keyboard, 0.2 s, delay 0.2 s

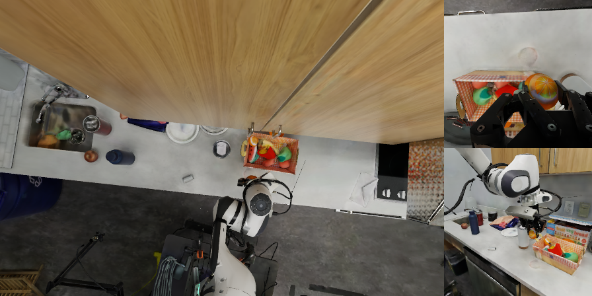R 127 1150 -45, 4 98 18, -99 1 14, 46. Camera 1357, -1 100 9, 100 1 0

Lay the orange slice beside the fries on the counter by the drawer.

> a1 f42 w1 k1 x41
